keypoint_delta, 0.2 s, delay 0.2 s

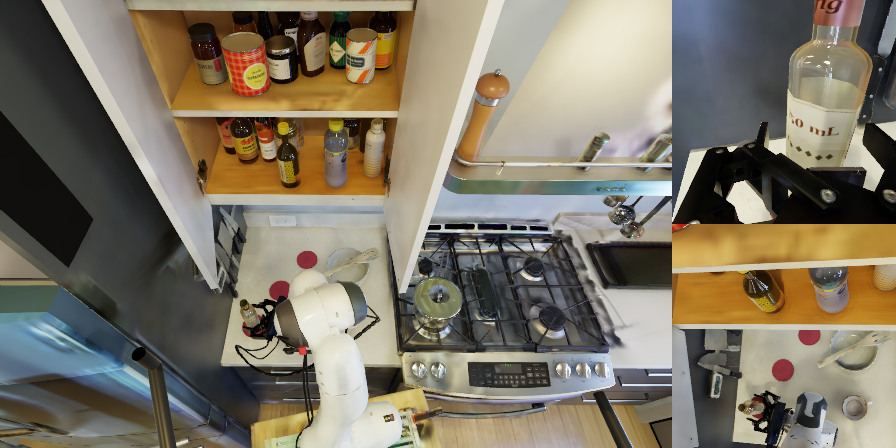R -333 1318 551, -95 21 23, 24 0 97, 89. Camera 1407, 0 80 60, 100 0 0

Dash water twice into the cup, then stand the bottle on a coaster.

R547474489499500496501501505
